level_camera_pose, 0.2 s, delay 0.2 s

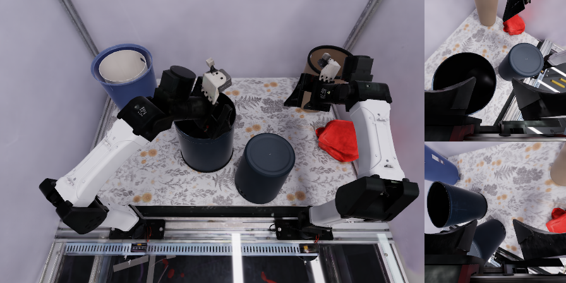R 282 576 487, -44 64 63, 89 42 19, 90. L 13 510 386, 75 50 43, 52 -5 -85, 90. Camera 858, -2 86 51, 100 2 0
R570644372456564563589542519090 L503628346575550543552495415090

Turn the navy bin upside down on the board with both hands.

R559655372437563545570571499091 L490622347574552542564462434091
